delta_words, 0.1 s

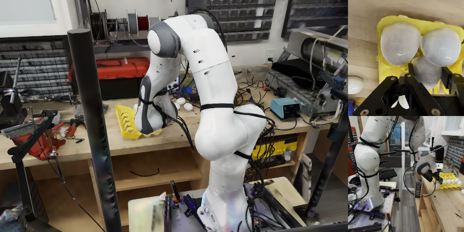R -151 724 1139, -26 82 51, -88 1 -47, 44. Camera 772, 0 51 86, 100 0 0

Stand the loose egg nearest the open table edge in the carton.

R left 3 down 2 away 4 cw 1 tipleft 1 close 40
